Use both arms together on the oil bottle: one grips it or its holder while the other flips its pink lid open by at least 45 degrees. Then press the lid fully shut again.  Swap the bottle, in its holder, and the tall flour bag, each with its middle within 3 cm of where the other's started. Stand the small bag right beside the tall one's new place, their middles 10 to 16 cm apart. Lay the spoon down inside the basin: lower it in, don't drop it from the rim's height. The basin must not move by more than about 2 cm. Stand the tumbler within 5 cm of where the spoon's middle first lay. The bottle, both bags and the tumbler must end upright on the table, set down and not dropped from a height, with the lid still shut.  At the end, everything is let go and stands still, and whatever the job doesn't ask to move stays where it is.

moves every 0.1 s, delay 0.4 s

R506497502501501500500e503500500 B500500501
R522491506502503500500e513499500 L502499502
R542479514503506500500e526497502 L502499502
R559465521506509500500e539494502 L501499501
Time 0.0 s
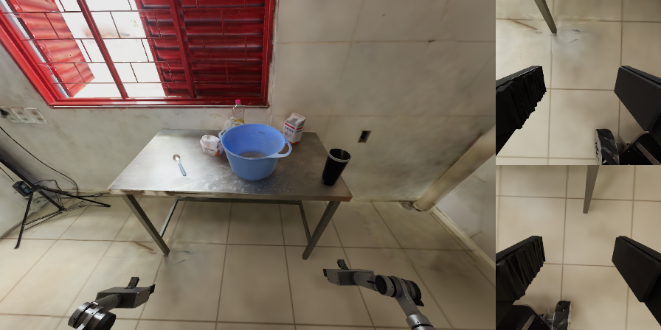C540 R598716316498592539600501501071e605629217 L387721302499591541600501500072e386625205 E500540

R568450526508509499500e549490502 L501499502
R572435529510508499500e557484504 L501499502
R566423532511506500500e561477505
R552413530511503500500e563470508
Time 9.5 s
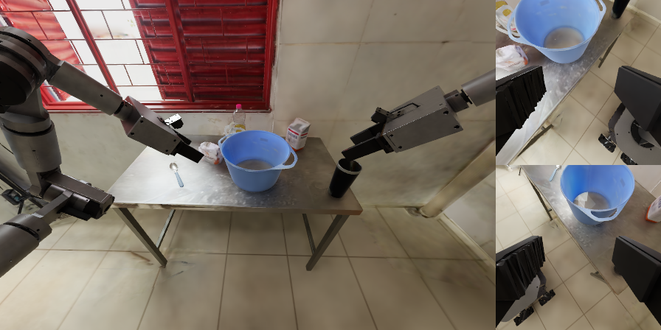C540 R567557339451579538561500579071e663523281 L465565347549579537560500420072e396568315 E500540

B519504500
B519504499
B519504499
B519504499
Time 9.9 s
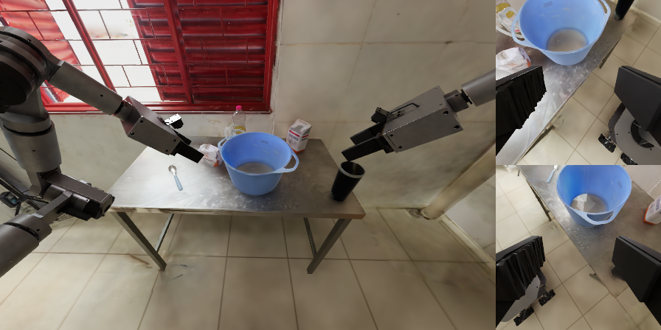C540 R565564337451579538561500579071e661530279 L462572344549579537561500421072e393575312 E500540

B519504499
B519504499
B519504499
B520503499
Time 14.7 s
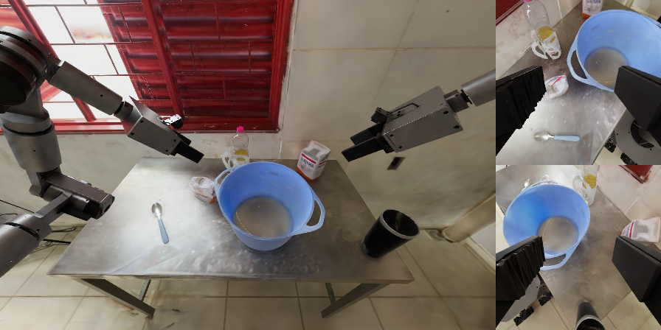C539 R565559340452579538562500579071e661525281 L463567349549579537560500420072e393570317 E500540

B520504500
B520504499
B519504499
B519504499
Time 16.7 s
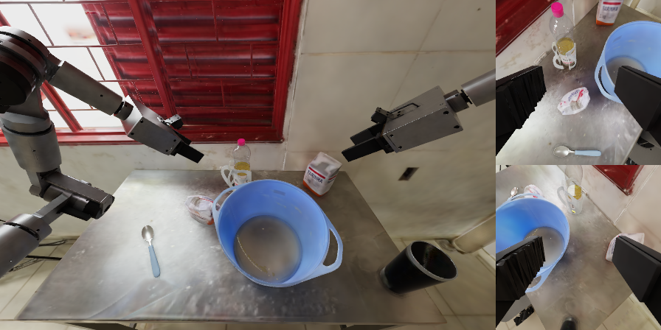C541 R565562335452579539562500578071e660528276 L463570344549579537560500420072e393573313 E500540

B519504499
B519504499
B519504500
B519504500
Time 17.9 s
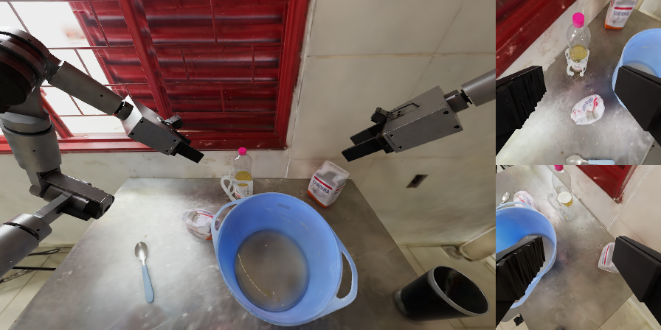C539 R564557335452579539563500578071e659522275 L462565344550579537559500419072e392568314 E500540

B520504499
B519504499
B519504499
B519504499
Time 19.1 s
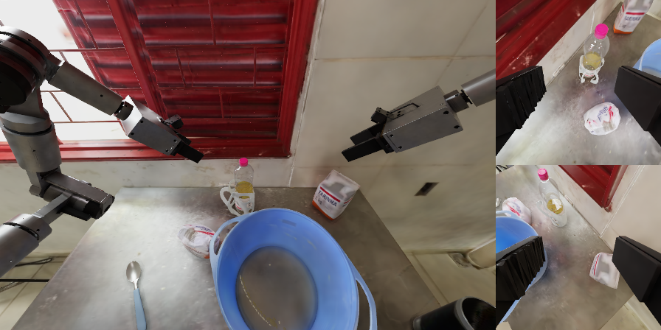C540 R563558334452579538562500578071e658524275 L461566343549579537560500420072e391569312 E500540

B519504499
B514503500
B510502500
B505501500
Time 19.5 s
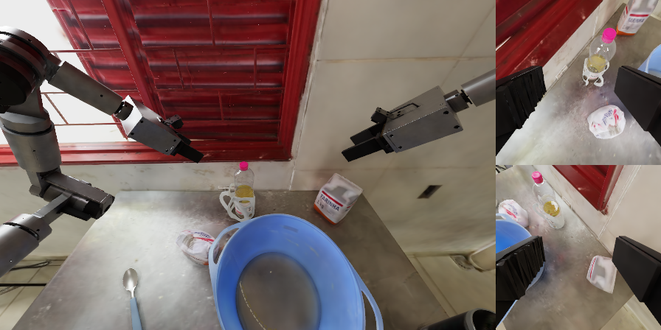C540 R560560336451579538561500579071e656525278 L458568344549579537560500420072e388571312 E500540

hold
hold
hold
E514585
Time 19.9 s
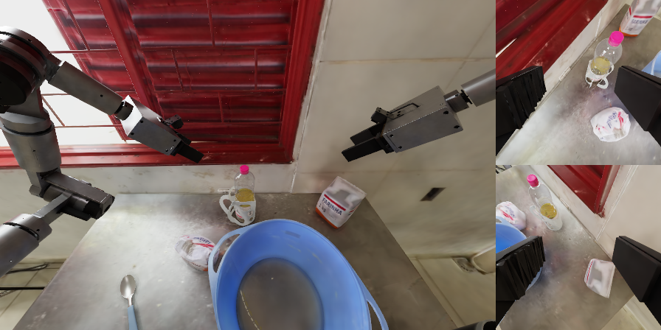C540 R564560338451579537560500580071e661526282 L462568344548579538562500421072e393571311 E500540

E514585
E506541
E501507
hold
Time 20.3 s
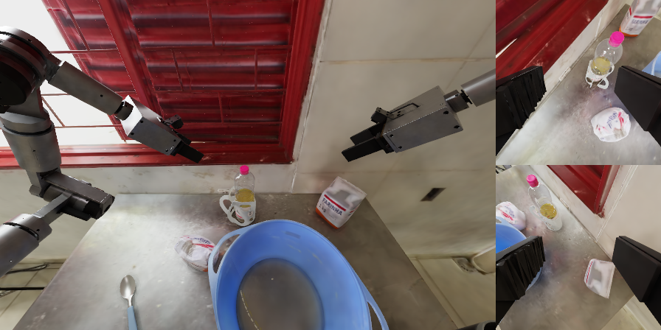C540 R564560338451579537560500580071e661526282 L462568344548579538562500421072e393571311 E500542

hold
L501504500500502500500e498503499
L505514499499506499500e493511496
L510527498498511498500e486520493
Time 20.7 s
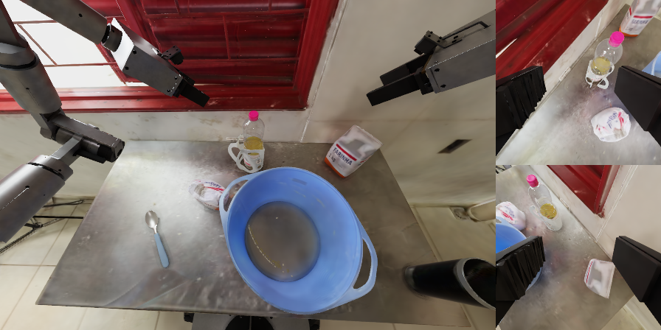C556 R570555336453579540565500576071e664521274 L468563348551579535557500418072e397567319 E503557

L512539497497514497500e479528488
L511547495497515496500e475532484
L509550493497515494500e471534480
L506550493498514493500e469532477
L502548494499512492500e468529474
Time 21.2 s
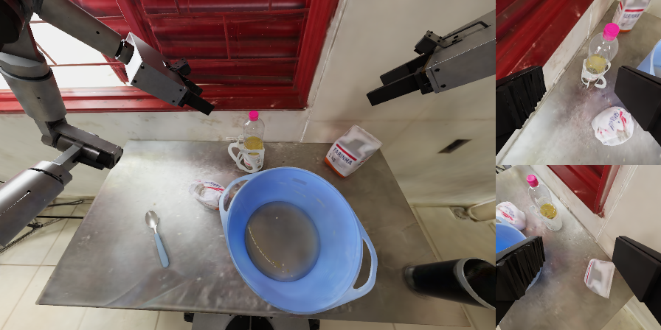C556 R570555336453579540565500576071e664521274 L472571347556578528546498411072e393573316 E503557

L499543495500509492500e471524475
L496537497501506493500e474518477
L495528498501504495500e480512482
L496517498e489507490
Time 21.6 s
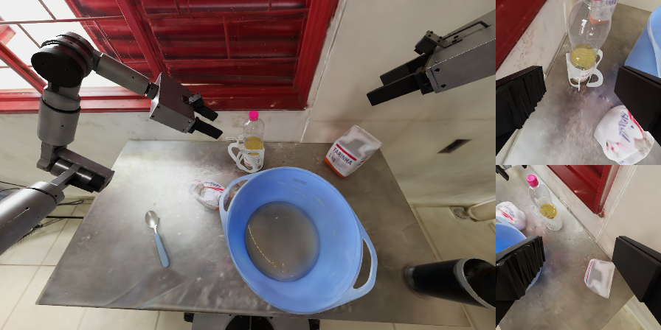C556 R570555336453579540565500576071e664521274 L476591344569571512524493403072e381585308 E503557

L498507499e496502496
hold
hold
hold
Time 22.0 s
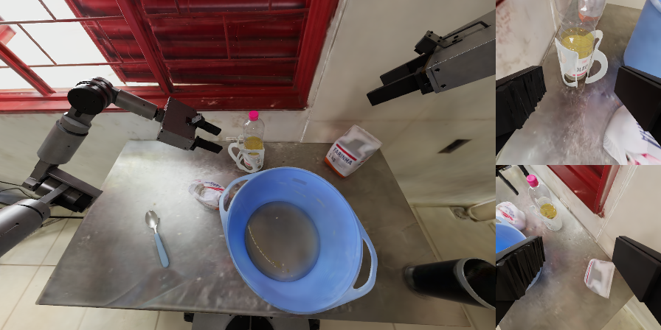C556 R570555336453579540565500576071e664521274 L475604343576565506515492401072e372592300 E503557

hold
R499500502e498498502
R496499507499503499500e493494507
R492499513496506498500e485488514
R487498518495508498500e477484520
R483499523494511498500e470482524
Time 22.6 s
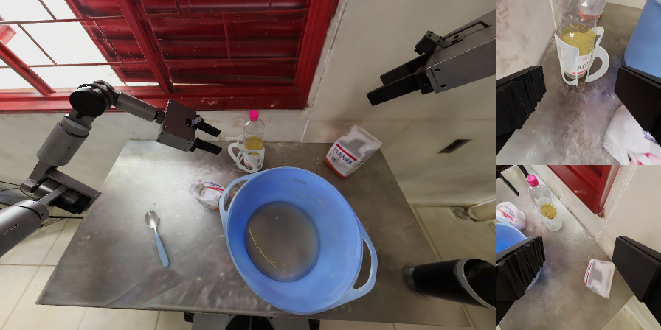C556 R570556336453579540565500576071e663520274 L475605343576565506515492401072e371593299 E503557

R477500526493513497500e460479528
R470501526493515496500e451478529
R464502525493516496500e443480529
R459504522494517496500e438484526
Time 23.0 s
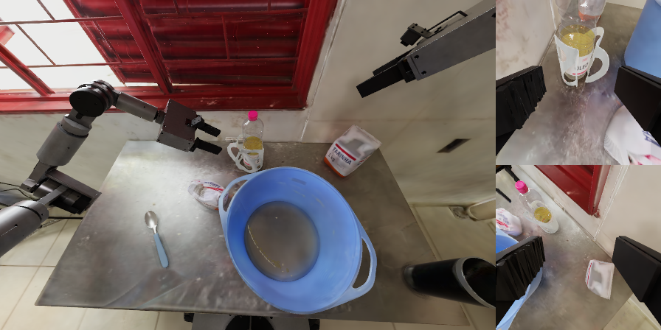C556 R567555342459582540572503569071e655515281 L475605343576565506515492401072e371593299 E503557

R455507518494519497500e433487523
R450511512495519497500e428491518
R448513507496519496500e425495512
R448515500496518497500e426500506
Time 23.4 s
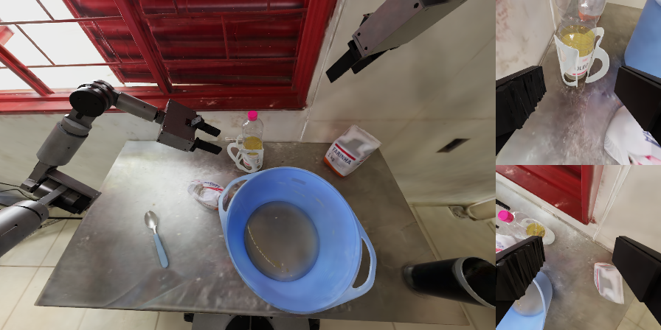C556 R554555354473588539587506548071e634507292 L475605343576565506515492401072e371593299 E503557

R448517494497518497500e428504501
R452519490499517497500e432507495
R456519486500515498500e441509491
R460518482500513498500e447511488
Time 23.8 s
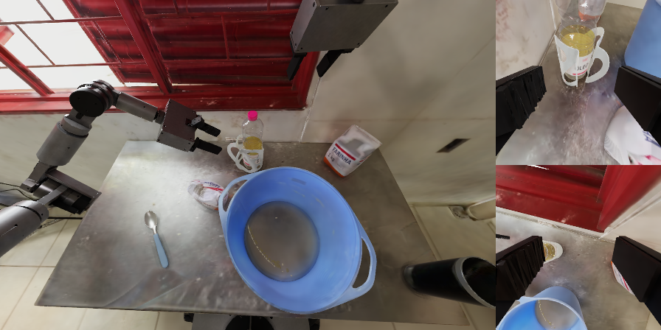C556 R533559359488592538598504519071e604504299 L475605343576565506515492401072e371593299 E503557

R467517482500512499500e455511487
R475514484500510499500e465509488
R482511487500507499500e474508490
R489507492500504500500e486505494
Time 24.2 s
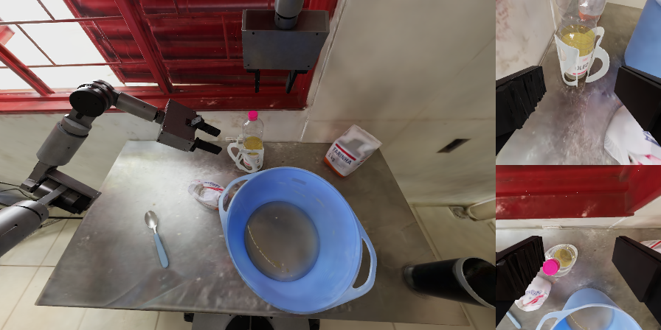C556 R516566355500593538600502496071e579506298 L475605343576565506515492401072e371593299 E503557

R495502497e495502498
hold
hold
hold
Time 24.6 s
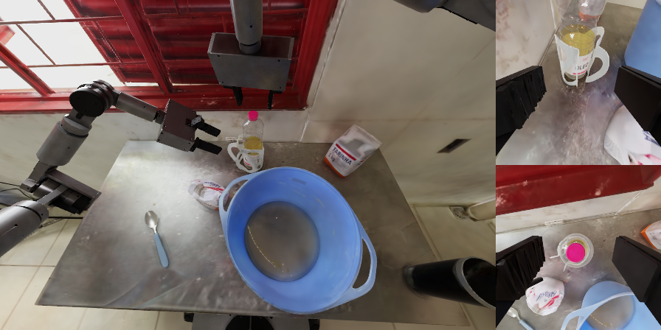C556 R504572348507593537598500480071e563510293 L475605343576565506515492401072e371593299 E503557

hold
L504505501500500500460
L507509502500500500460
L505507501500501500481
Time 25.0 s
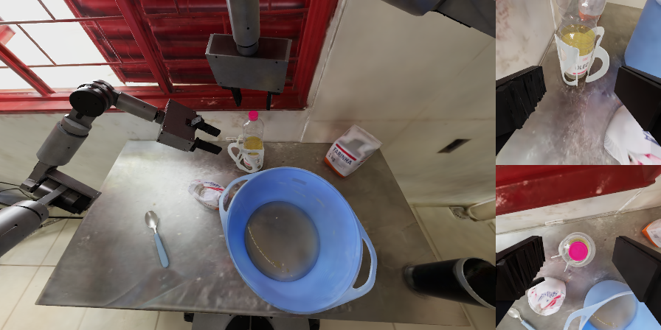C556 R503572348508593537598500479071e562510292 L475605343576565506515492401072e371593299 E503557

L505507500500501500492
L506509501
L506509500
L506508500
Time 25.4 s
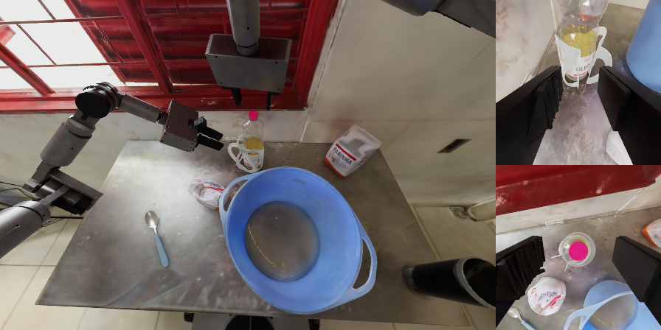C556 R503572348508593537598500479071e562510292 L476606344576564507515492401036e372593299 E503557

L505507500
L504506500
L504506500
L504506500
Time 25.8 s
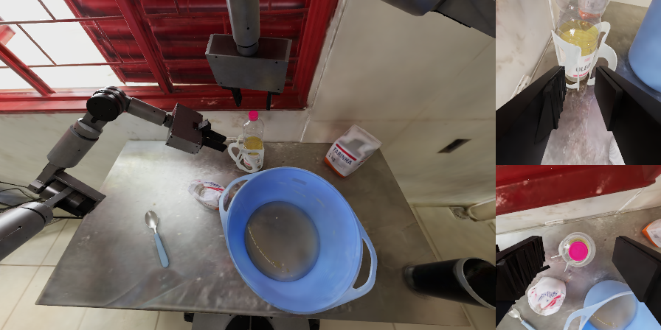C556 R503572348508593537598500479071e562510292 L479609344577564506514492401029e373595299 E503557

L504505500
L503504500
L502504500
L502504500
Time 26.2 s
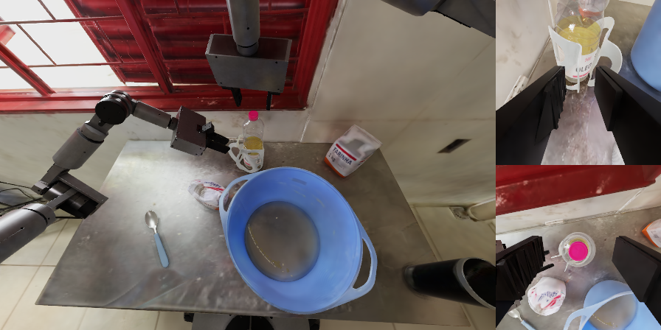C556 R503572348508593537598500479071e562510292 L481612344577564506514492401029e375596298 E503557

L502503500
L502503501
L502503501
L502502500
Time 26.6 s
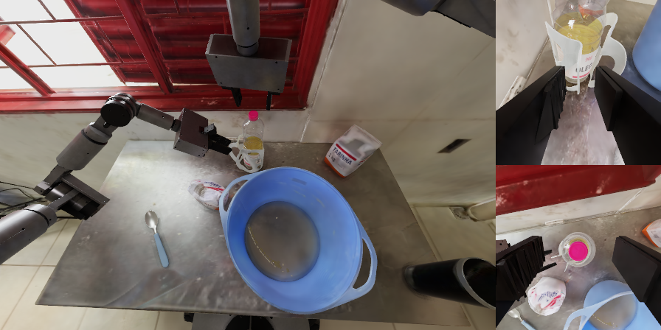C556 R503572348508593537598500479071e562510292 L482614344577564506514492401029e376596298 E503557

L501502500
L501502500
L501502500
L501502500
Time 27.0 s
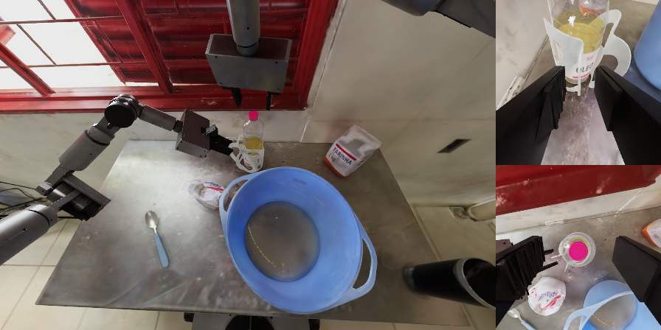C556 R503572348508593537598500479071e562510292 L483615344576564506514492401029e376597298 E503557

L501502500
L501502500
L501502500
L502502500
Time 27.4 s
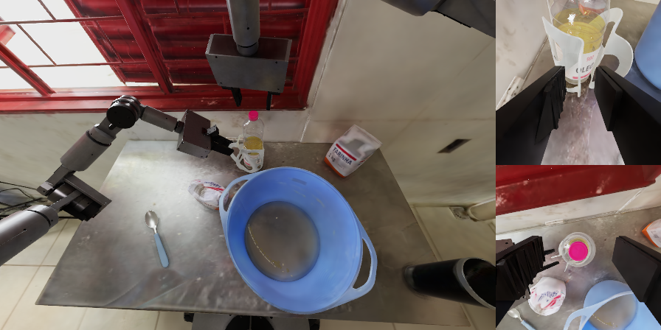C556 R503572348508593537598500479071e562510292 L484616344577564506514492401029e377597298 E503557

L502502500
L501502500
hold
L500501500500500500471
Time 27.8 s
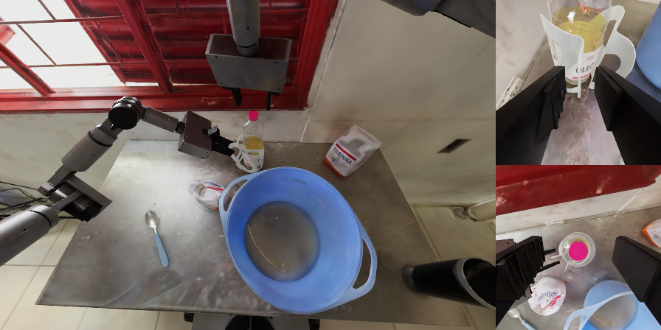C556 R503572348508593537598500479071e562510292 L484616344576564506514492401029e377597298 E503557

L500501500500500500471
hold
hold
hold
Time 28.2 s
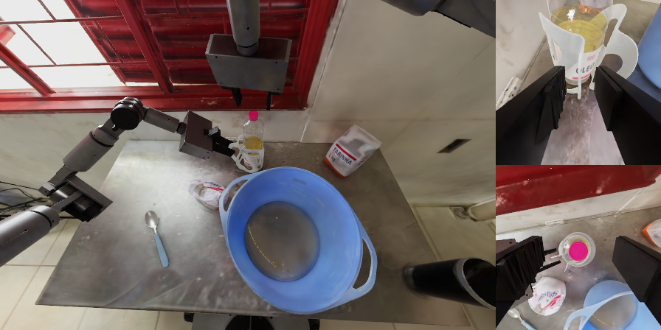C556 R503572348508593537598500479071e562510292 L485617344577564506514492401017e377598298 E503557

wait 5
R500506500500500500495
R500510501500500500495
R500511501500500500494
R500510500500500500494
R501507500500500499494
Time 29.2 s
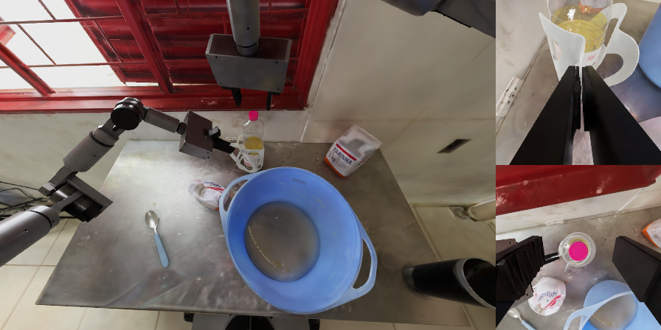C556 R503572348508593537598500479070e562510292 L485617344577564506514493401003e377598298 E503557

R501506500500500499494
R500506500500500500494
R500507500500500500494
R499507500500500500494
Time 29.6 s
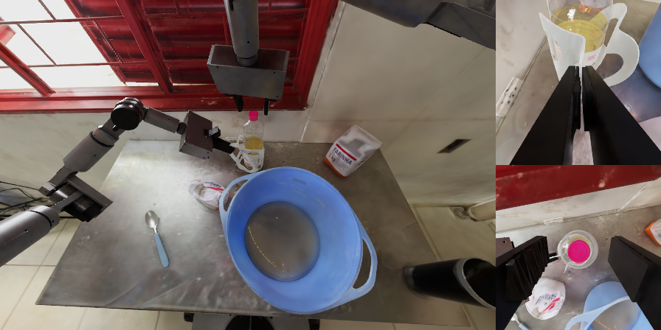C556 R503576348508593537598500479061e563512294 L485617344577564506514493401003e377598298 E503557

R500504500500500500494
R500503500500500500494
R500504500500500500495
R500503500
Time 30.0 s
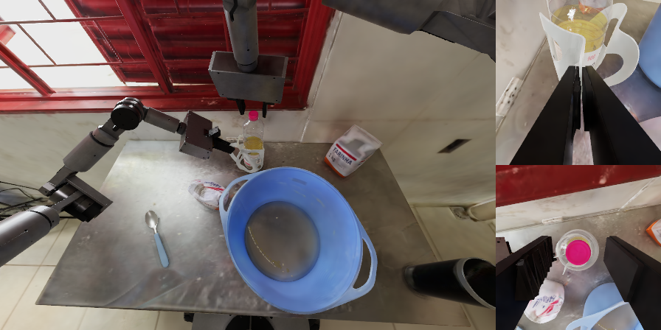C556 R503579348508593537598500479053e563513294 L485617344577564506514493401003e377598298 E503557

R500501500499500500494
R500500500499500500495
R500500500500500500494
R500500500500500500494
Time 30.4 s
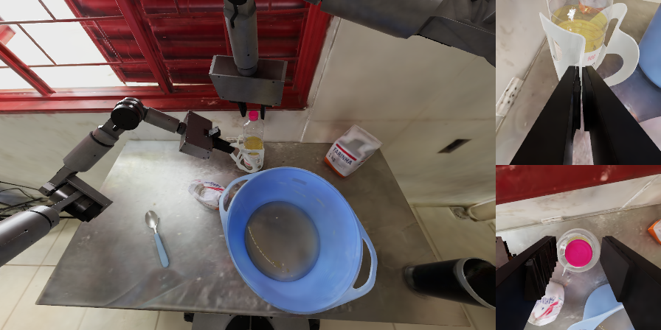C556 R503581348508593537598500479045e563514295 L485617344577564506514493401003e377598298 E503557

R500500500500500500494
R499501500500500500494
R500500500500500500494
R500500500500500500494
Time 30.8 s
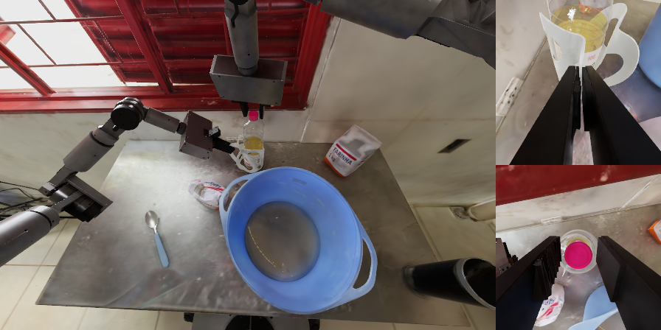C556 R504581348508593537598500478037e563514295 L485617344577564506514493401003e377598298 E503557

R500500500500500500494
R500500500500500500495
R500500500500500500495
R500499500508500499507
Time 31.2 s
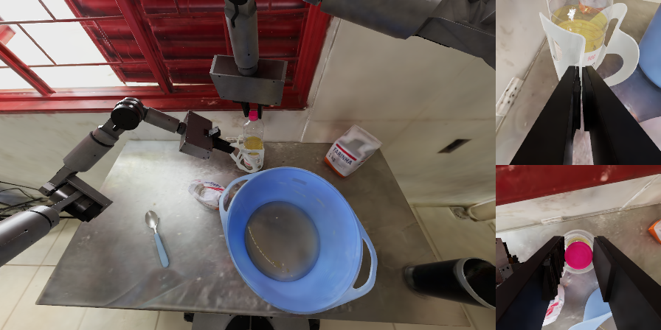C556 R504581348508593537598500478029e563514295 L485617344577564506514493401003e377598298 E503557

R500498500515500497500
R501498499516500496500
R500497499516500496500
R500497499517500496500e494498496
